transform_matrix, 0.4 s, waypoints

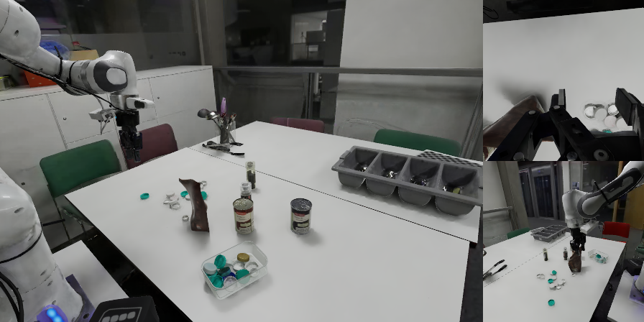R 372 189 290, -14 -10 -98, 4 99 -11, 57. Camera 30 -659 636, 66 63 -42, 67 -74 -6
matrix: -0.989 0.036 -0.144 0.372 0.051 0.994 -0.100 0.189 0.139 -0.106 -0.985 0.290; gripper: 0.057

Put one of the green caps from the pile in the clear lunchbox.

matrix: -0.995 0.057 -0.080 0.418 0.061 0.997 -0.044 0.299 0.077 -0.048 -0.996 0.172; gripper: 0.056
